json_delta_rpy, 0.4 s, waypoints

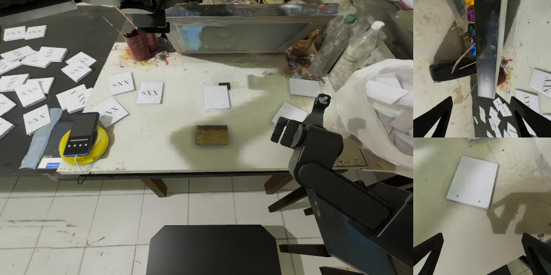R 483 -232 79, 56 -26 -78, -40 -92 2, 97. L 698 135 314, 83 -1 -56, -56 1 -83, 73. Base. Camera 219 26 526, 50 0 -86, -1 -100 0

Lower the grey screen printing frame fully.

{"right": {"grip": 1.00}, "left": {"position": {"x": 22.6, "y": 1.2, "z": -34.6}, "rotation": {"roll": 0.0, "pitch": 0.6, "yaw": 1.1}, "grip": 0.64}, "base": {"forward": -0.1, "left": 0.0, "turn_left": 0.0}}
